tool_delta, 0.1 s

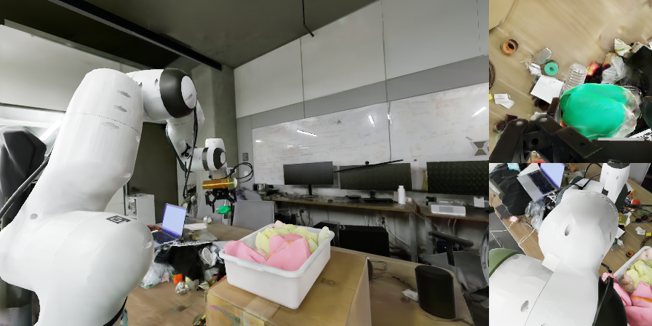R -113 208 955, 4 98 18, -100 4 1, 80. Camera 616, 0 -1 100, 100 6 0

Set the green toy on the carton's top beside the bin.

R514478481496503499460
